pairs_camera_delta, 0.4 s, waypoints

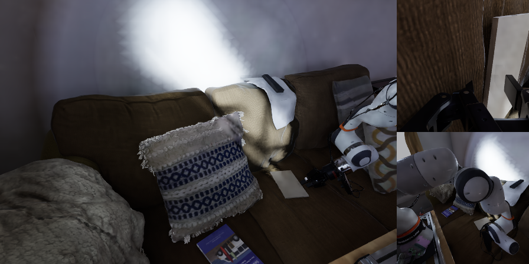R 545 270 1137, -81 52 28, -58 -62 -52, 40. Camera 994, 7 -82 -56

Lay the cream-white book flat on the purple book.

position x=-40 y=+39 z=+2 rotation rx=-0.9 ry=-0.6 rz=-2.0 grip=-1
